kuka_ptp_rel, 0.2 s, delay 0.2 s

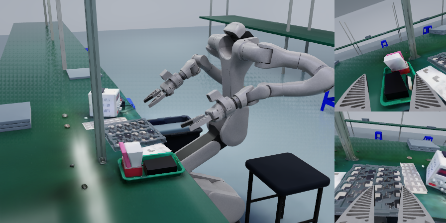R joints -129 -14 22 -172 40 -71 -18, 391 -252 151, 83 2 -56, 7 -100 6, 67. L joints 167 44 -24 -166 -26 19 34, 368 265 197, 94 1 -34, -9 -95 -29, 119. Camera 958 1625 811, -32 -88 -34, -94 34 0

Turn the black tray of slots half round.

R: PTP_REL {A1 8.18, A2 -14.58, A3 -1.80, A4 7.85, A5 27.71, A6 0.51, A7 -21.92}
R: GRIP(66.5)
